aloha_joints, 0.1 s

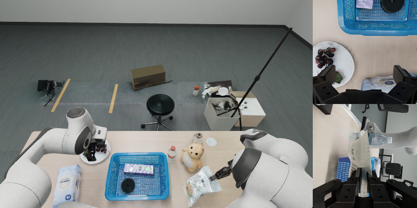R joints -23 6 -14 -140 28 78 59, 251 -290 222, -39 85 -34, -16 30 94, 9. L joints -9 -42 23 -158 17 118 39, 318 336 275, 0 0 -100, -99 -11 0, 85. Camera -74 1 1110, 68 4 -73, 8 -100 2
[-0.153, -0.727, 0.401, -2.757, 0.301, 2.052, 0.686, 1.00, -0.406, 0.102, -0.244, -2.440, 0.481, 1.368, 1.026, 0.10]

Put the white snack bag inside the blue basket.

[-0.153, -0.727, 0.401, -2.757, 0.301, 2.052, 0.686, 1.00, -0.353, 0.032, -0.197, -2.496, 0.507, 1.409, 1.068, 0.10]
